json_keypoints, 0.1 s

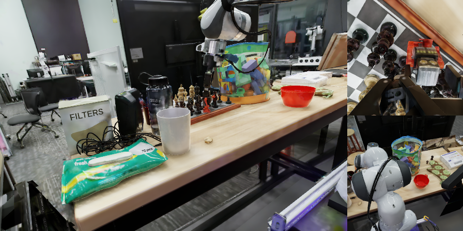R 543 52 108, 15 14 -98, -67 74 0, 52. Camera -66 584 277, 82 -47 -31, -52 -85 -9
{"arm": {"points": [525.2, 35.4, 225.4, 567.2, 24.9, 107.8, 518.8, 78.8, 108.0]}}

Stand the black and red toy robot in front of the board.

{"arm": {"points": [526.4, 35.5, 219.3, 569.6, 24.7, 102.1, 520.7, 78.4, 101.7]}}
